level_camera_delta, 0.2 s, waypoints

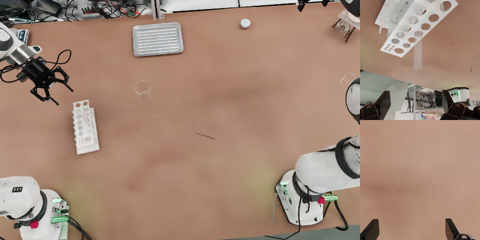R 458 771 754, 0 100 -3, 97 1 25, 88. L -453 976 509, 62 61 -49, 62 -1 79, 70. Camera 1223, -1 92 39, 100 1 0

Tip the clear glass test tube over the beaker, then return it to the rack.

done
